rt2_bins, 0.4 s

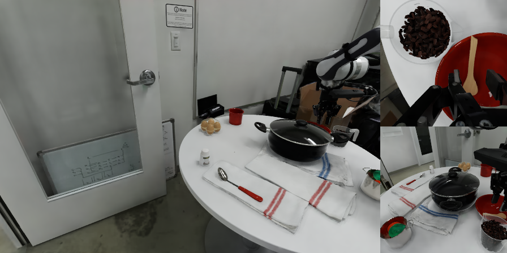R 613 -336 97, -15 8 -98, 55 83 -2, 35. Camera 329 714 500, 72 -53 -46, -59 -81 1

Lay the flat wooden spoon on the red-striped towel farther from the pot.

0 127 128 127 128 128 128 149
